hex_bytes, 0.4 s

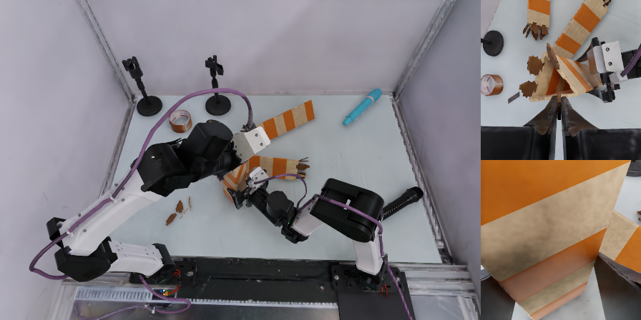R -42 863 457, -66 2 75, 75 0 66, 73. L -44 622 404, 50 60 62, 48 40 -78, 2. Camera 963, -4 85 53, 100 4 0

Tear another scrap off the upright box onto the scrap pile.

7F67FE7FF8008008003873767797808D7823796FFF
